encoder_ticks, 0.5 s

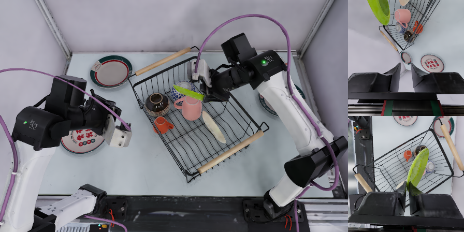R joints 30 94 109 -73 -33 -53, 282 -61 291, 11 69 -71, 99 -1 14, 5. L joints -21 60 89 -79 16 96, 210 212 337, 48 -50 -72, -65 34 -68, 30. Camera -176 13 958, 51 3 -86, 2 -100 -2
2390,3122,3283,1217,1667,1444,5,1809,2726,3065,1145,2236,3137,30

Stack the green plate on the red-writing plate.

2509,3122,3190,1386,1609,1023,0,1809,2736,3073,1124,2300,3142,31
